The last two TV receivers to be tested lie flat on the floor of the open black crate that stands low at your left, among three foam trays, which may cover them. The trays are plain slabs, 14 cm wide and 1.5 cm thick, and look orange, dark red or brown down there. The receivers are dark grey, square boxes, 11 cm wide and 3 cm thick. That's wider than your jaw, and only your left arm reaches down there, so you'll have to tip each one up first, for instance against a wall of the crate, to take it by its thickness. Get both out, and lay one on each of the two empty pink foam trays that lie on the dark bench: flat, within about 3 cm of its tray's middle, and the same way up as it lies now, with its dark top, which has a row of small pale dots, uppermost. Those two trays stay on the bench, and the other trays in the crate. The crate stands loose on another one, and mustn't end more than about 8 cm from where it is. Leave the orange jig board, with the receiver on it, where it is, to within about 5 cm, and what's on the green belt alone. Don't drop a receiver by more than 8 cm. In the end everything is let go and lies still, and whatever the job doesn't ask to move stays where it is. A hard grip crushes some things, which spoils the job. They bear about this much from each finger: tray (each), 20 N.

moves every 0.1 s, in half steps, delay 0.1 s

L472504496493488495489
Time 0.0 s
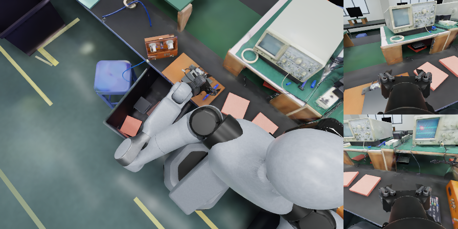C574 R673748257536557574589501455090e572706151 L558744368570556544552502415088e454696256

L444510494486474491489
L411516488480462486475e519444410
L392518487477454483481e521426406
L379528485474450486471
L380526486474450486480
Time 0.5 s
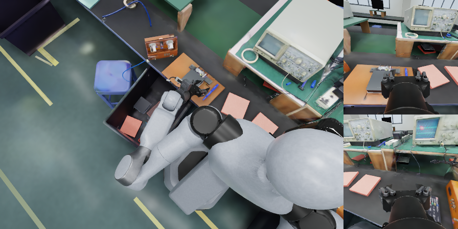C574 R673748257536557574589501455090e572706151 L537747365561556556576480438057e459687241

L380524486475450484470e530440438
L379522485475450484480e512428457
L381534478475454490471
L384540478476458494480
L388552471480464502485e487432498
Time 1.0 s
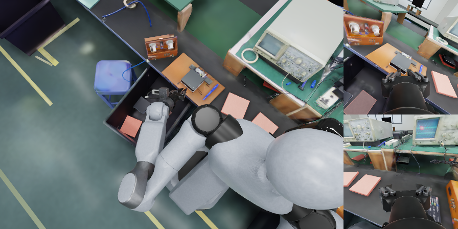C574 R673748257536557574589501455090e572706151 L508754361542563565589459481012e465674228

L391562466483470508494e486442502
L403580455482480516500
L405590454486484523500
L411598451489488526500e478482520
L414604448488492529500e466484533
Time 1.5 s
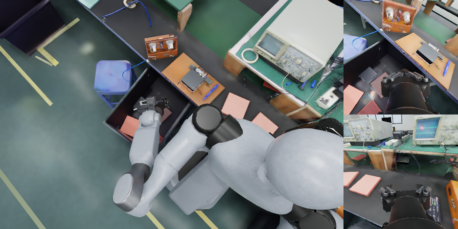C574 R673748257536557574589501455090e572706151 L482773352518575564596474504002e463667229

L421612442484494527500
L428612446486492523500
L439614453489492518500e472534538
L447618453489492512500e466534549
L456626448487492509500
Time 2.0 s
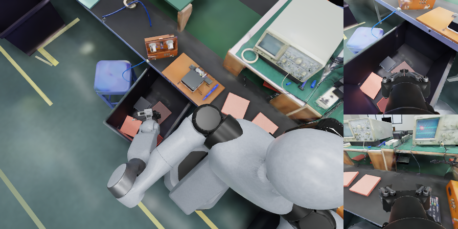C574 R673748257536557574589501455090e572706151 L463805338497584554599496512002e457674238

L463628450487492506500
L467626454489492502500e486564547
L466626456490490504500e484562554
L470602460490494504500
L482578468493496501500
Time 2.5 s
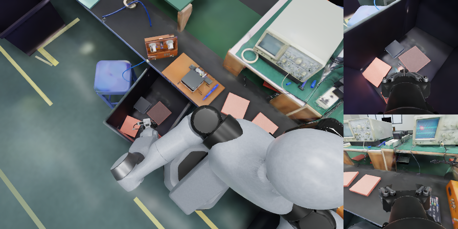C574 R673748257536557574589501455090e572706151 L455834327491588547598500519002e454686247

L488538487
L497514494e492504515
L500502500e489496512
hold
hold
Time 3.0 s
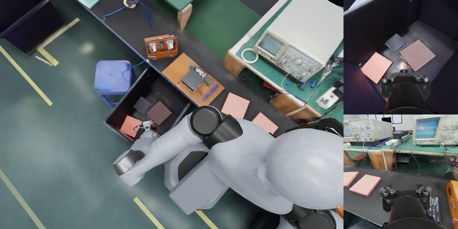C574 R673748257536557574589501455090e572706151 L455837326491588546598500520002e454691250

hold
hold
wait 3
L495526512500498500500
L490552525
L491580541500496500500
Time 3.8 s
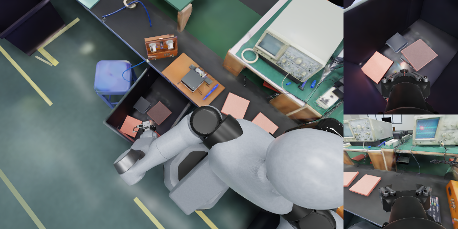C574 R673748257536557574589501455090e572706151 L453844329490588545598501521002e456697254

L486598547e520586568
L507574550500496500500e516568560
L523542547
L543520545
L547506549
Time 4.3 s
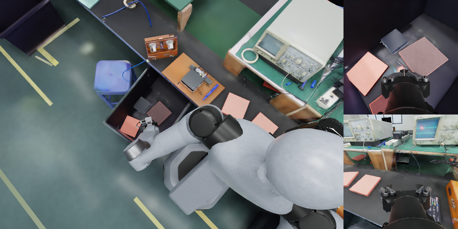C574 R673748257536557574589501455090e572706151 L455857340488588545597502524002e459709264

L549500552
L551500554
L552500552
L552498552
L554498554
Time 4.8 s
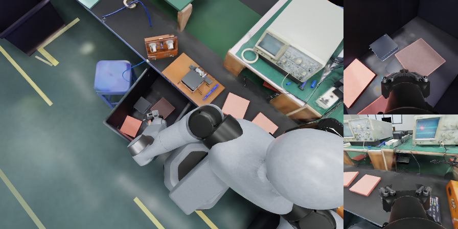C574 R673748257536557574589501455090e572706151 L467857353487589545597502524002e462716270

L554498554
L552498552
L551498554
L543500545
L536500537
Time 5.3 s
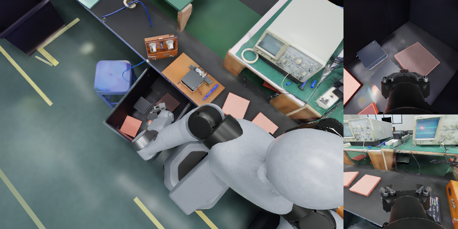C574 R673748257536557574589501455090e572706151 L478857364488588545597501523002e464719274

L497486500499502499528
L465472473500502497528
L424478463500502500538
L407486474501502501523
L389498487500504503529
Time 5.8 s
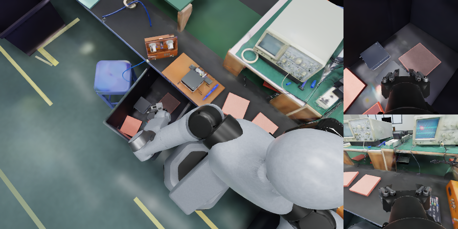C574 R673748257536557574589501455090e572706151 L467853360490588546598500521046e460715274

L382510488499504501518
L377512492500504503526
L376514490500504503518
L401512492500502503518
L422508494498500504510
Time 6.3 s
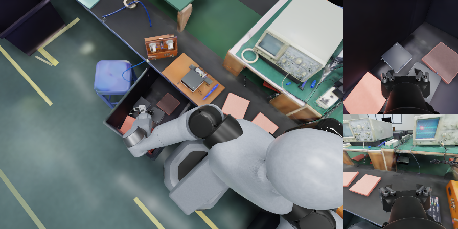C574 R673748257536557574589501455090e572706151 L439856358491588546598501517082e456711278

L467504500500502500506
L489500502
hold
L505502503
L505502503
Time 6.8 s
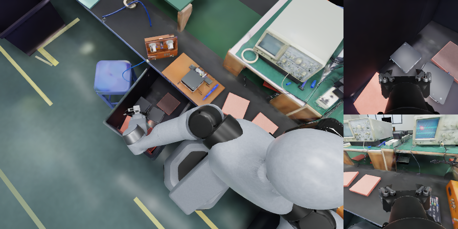C574 R673748257536557574589501455090e572706151 L435856358491588546599501517088e456711280

hold
hold
hold
L501514510500502500500
L502528520500504500500
L499536523500504500500
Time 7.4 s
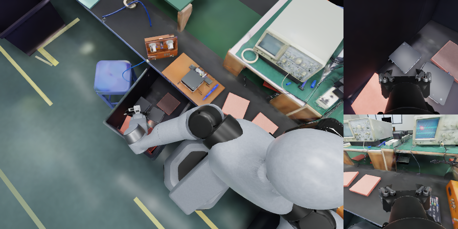C574 R673748257536557574589501455090e572706151 L435859359492588546599501515088e458714282

L495540515499504501500
L489530512503502503500
L488516516508500503500
L482508513518500502500
L479504513528500504500
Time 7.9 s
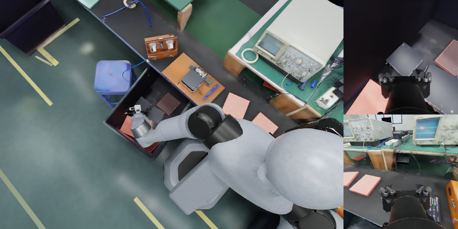C574 R673748257536557574589501455090e572706151 L434865365493582556599501512088e467723290

L480504505531492507500
L487504506534486508500
L485502508521488503500
L476500506507492502500
L475482509505498503500
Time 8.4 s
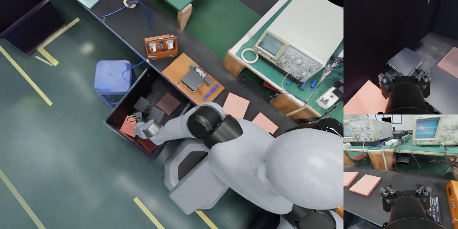C574 R673748257536557574589501455090e572706151 L433865367488571570599500517089e475730290

L475470509505496503500
L477458507510490496500
L476452506512482489500
L474454504514472480500
L473456506516464470500
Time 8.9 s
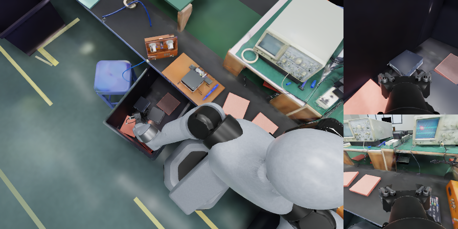C574 R673748257536557574589501455090e572706151 L433859366488567573595486529090e472727283

L474460507516456461500
L474464507515454457500
L485474508516442443494
L493482507515432430494
L488484508511458461494
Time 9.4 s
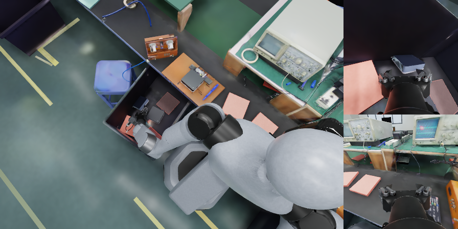C574 R673748257536557574589501455090e572706151 L435855365489567574557443560087e473727275

L478484512506486495500
L477488510503494503500
L478490509
L478490509
L477490507
L477490507
L477490507
L482484510503488495487
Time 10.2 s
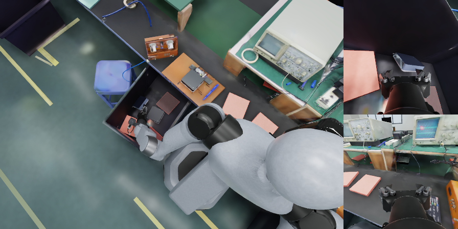C574 R673748257536557574589501455090e572706151 L435854365488566574552441561086e475728272

L485478513505482488487
L488476513505478482478
L488476513505476479484
L486476515506474476480
L485478513507472475486
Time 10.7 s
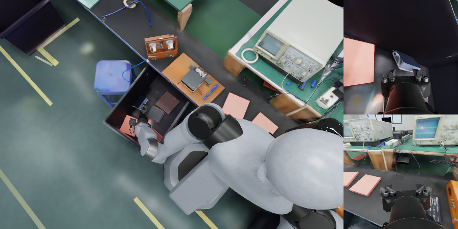C574 R673748257536557574589501455090e572706151 L437851367488566574528431566059e476727268

L491474511505482488504
L500474506501492499510e487482477
L485466513507480483513e485484486
L473468521509466462507
L462482521514456455493
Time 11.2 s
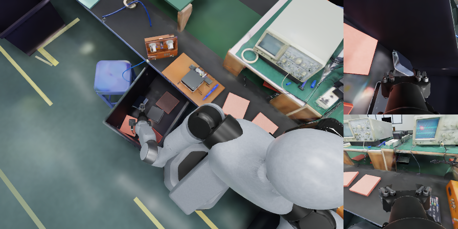C574 R673748257536557574589501455090e572706151 L434845369485565574500425566068e477727266

L461502511515452454490
L473522497514454455480
L475526493514458458485
L485524495512466465480e510514529
L489520497509472474487e503508524
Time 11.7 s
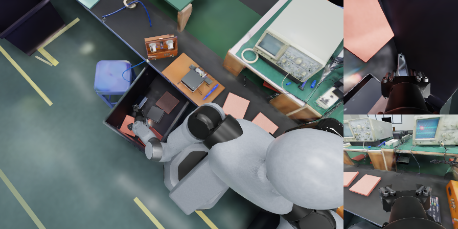C574 R673748257536557574589501455090e572706151 L427849370481562576448428546042e482731271

L500512497504488486470
L507508499502498496476
L504504499499500499481
L506506497499500499482
L512488492499502499482
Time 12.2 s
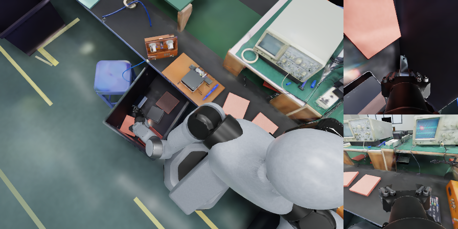C574 R673748257536557574589501455090e572706151 L427849370480562576441430541030e483731268

L518470487499502499482
L521434484
L525406491
L526400499
L524406500
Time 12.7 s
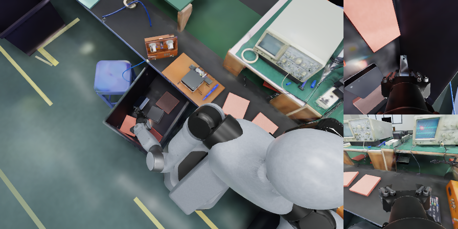C574 R673748257536557574589501455090e572706151 L433837364481563575441432543030e484727256

L512442505e494472460
L504474507e488486487
L503492506
L500494506
L497492505
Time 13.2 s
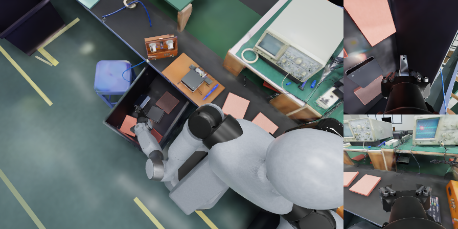C574 R673748257536557574589501455090e572706151 L435830364481562576441431542030e484722248

L497494505
L498494504
L498496504
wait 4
L510466493501510504490
L521434487503520506490
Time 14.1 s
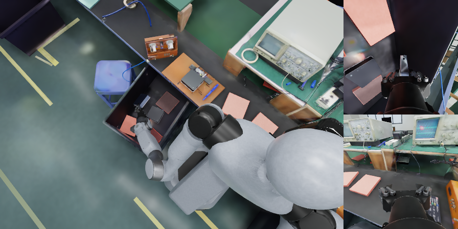C574 R673748257536557574589501455090e572706151 L435827364482561577443430542030e481718246

L531400475502530509490
L541378471504538513490
L546368470505542514490
L550370472504540513490e441368458
L555374478505540512490e449370470
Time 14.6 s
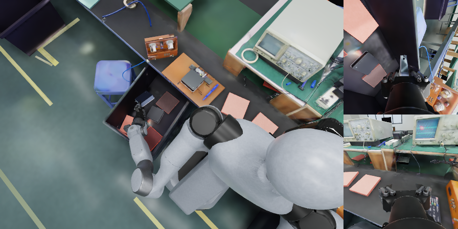C574 R673748257536557574589501455090e572706151 L444796358501557582466423554030e471695234

L566378484507540510490
L579388489508538509490
L585390496511538509490e467390500
L592394504512538508490e461388516
L602404500509538508490
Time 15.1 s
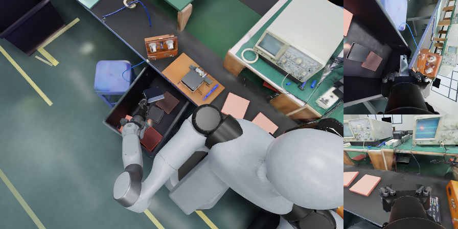C574 R673748257536557574589501455090e572706151 L467764357528550582495416553030e461666231

L611416498510538505490
L612420499512536505490e477422526
L615440494511534503490e468428539
L626462482506536500490
L633482475503534497490
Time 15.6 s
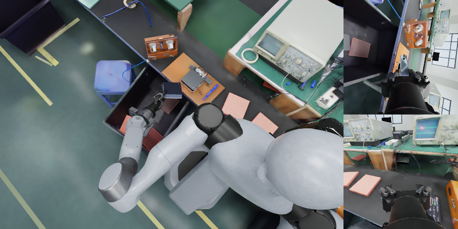C574 R673748257536557574589501455090e572706151 L497749355552545573514411544030e455652238

L639492472504532496490e468490545
L643500471505532493490e458498559
L644506466505532493490
L642504470505530493490
L643502471505530493490e469550555
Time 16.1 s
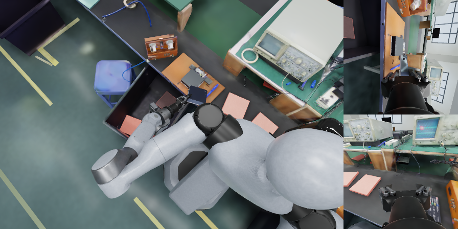C574 R673748257536557574589501455090e572706151 L529750348571540558521409537030e449655248

L643502468505532493490e468558561
L642504461502532493490
L638502460502526493490
L638504457502526493490
L637506450502524493490
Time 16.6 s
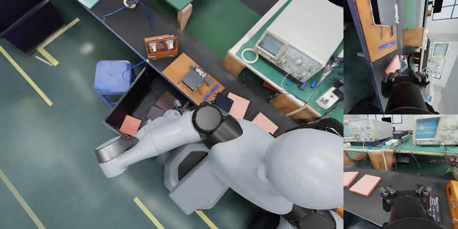C574 R673748257536557574589501455090e572706151 L564752337586536537526408528030e444674261

L636506448500522494490
L636506442497522494490
L635504444499522493490e542618529
L632506444499522493490e557620524
L632510444499520493490
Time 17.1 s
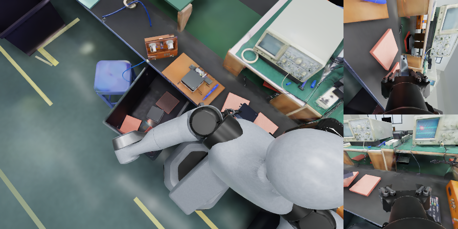C574 R673748257536557574589501455090e572706151 L598755323592533519528407524030e451700271

L617516451500518494490
L604522458499516496490
L581532471497512497490
L564540478499508499490
L537542488
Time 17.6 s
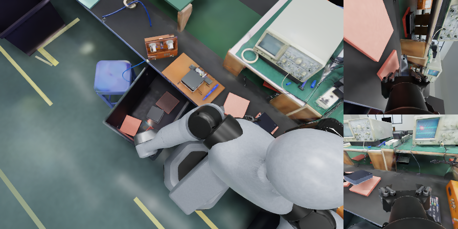C574 R673748257536557574589501455090e572706151 L621762314595530507528406520030e465720276

L520534495
L509516498
L506504497
L503500497
hold
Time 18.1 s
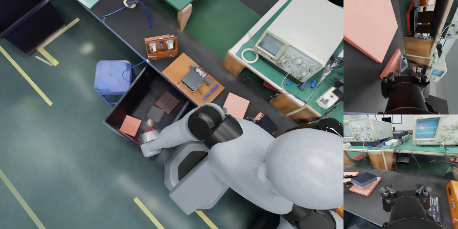C574 R673748257536557574589501455090e572706151 L624766313595531506529406521030e469724277

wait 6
L500502500500500500506
L500506500
L501500501501500504514
L504496502505502512512
L500494500510504520519
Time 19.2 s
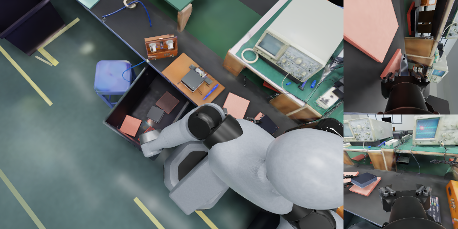C574 R673748257536557574589501455090e572706151 L624767313594535506533408519041e470725278

L496494498513504526512
L489498497514504528514
L485498495513506526509e504508523
L475500493509504522507e493498519
L468500494508502515500
